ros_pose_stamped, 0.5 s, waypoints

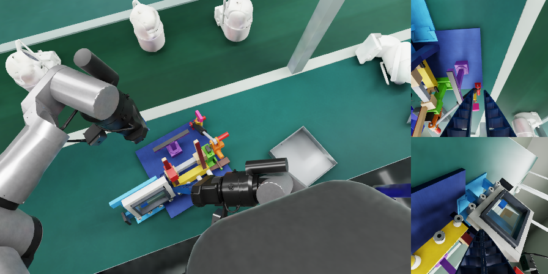R 286 58 95, 33 82 -47, -31 56 77, 0. L 466 86 166, 5 -22 -97, 98 18 1, 16. Camera 144 23 878, 31 -11 -94, -33 -95 0
right_pose: {position: {x: 0.2865, y: 0.0584, z: 0.0947}, orientation: {x: -0.056, y: 0.855, z: 0.464, w: 0.225}}
right_gripper: {position: 0.0000}
left_pose: {position: {x: 0.4655, y: 0.0855, z: 0.1660}, orientation: {x: 0.637, y: 0.762, z: -0.071, w: 0.091}}
left_gripper: {position: 0.0160}

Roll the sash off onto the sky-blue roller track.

right_pose: {position: {x: 0.2844, y: 0.0666, z: 0.0943}, orientation: {x: -0.060, y: 0.855, z: 0.463, w: 0.225}}
left_pose: {position: {x: 0.4655, y: 0.0855, z: 0.1661}, orientation: {x: 0.637, y: 0.762, z: -0.071, w: 0.091}}
left_gripper: {position: 0.0149}
